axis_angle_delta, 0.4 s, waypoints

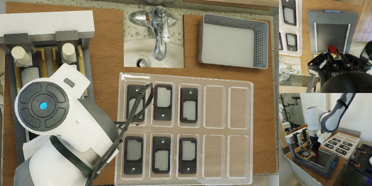R 444 275 110, 0 1 -100, -19 98 1, 27. Camera 435 236 868, 8 -23 -97, 6 -97 23

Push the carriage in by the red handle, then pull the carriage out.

position: 0.8 0.2 -0.1; rotation: -0.43 0.69 -0.59 0.5; gripper: 0.0
